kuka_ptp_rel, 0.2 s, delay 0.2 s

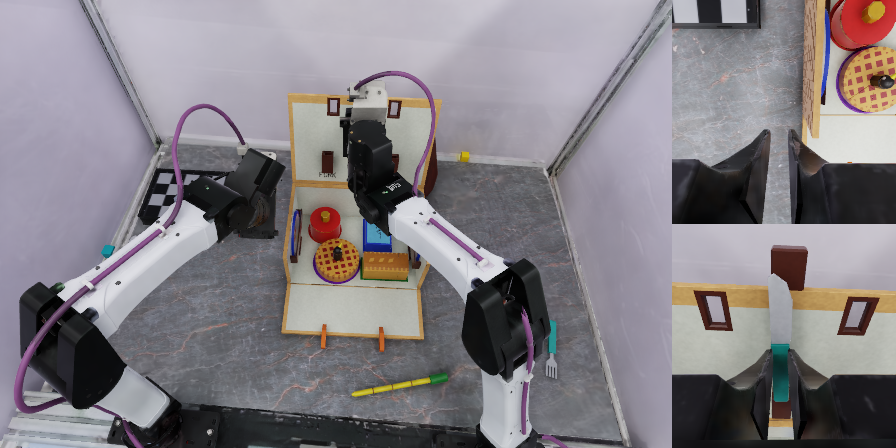R joints 36 117 101 12 33 0, 540 -20 314, 100 7 -5, 7 -100 3, 15. L joints -28 91 83 -50 -18 -25, 350 161 199, 58 3 -81, 4 -100 -1, 15. Camera -83 -12 884, 55 3 -83, 8 -100 2

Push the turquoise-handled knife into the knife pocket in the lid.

R: PTP_REL {A1 0.09, A2 0.55, A3 -0.92, A4 1.08, A5 0.08, A6 0.02}
R: GRIP(0.0)
L: PTP_REL {A1 -0.03, A2 0.25, A3 0.14, A4 -0.08, A5 -0.06, A6 -0.10}
L: GRIP(14.5)
